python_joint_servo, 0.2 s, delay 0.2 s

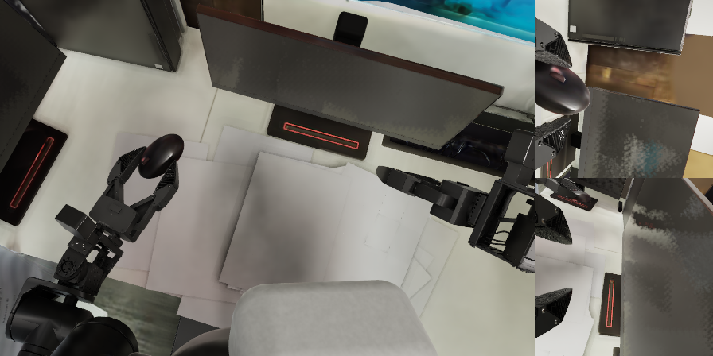R joints -10 -42 1 -123 -141 60 -60, 380 -107 285, 36 66 -66, 17 -74 -65, 57. L joints 55 25 15 -126 38 -9 -13, 339 303 198, 95 -26 -16, -23 -96 19, 64. Camera 146 54 1129, 21 5 -98, 22 -98 0
right.servo_j([-0.171, -0.739, 0.015, -2.148, -2.459, 1.043, -1.048])
right.gripper.move(0.057)
left.servo_j([0.962, 0.444, 0.269, -2.198, 0.659, -0.162, -0.223])
left.gripper.move(0.064)

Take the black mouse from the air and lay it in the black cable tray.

right.servo_j([-0.199, -0.742, 0.060, -2.144, -2.518, 1.016, -1.036])
left.servo_j([0.960, 0.465, 0.252, -2.224, 0.651, -0.169, -0.254])
left.gripper.move(0.045)
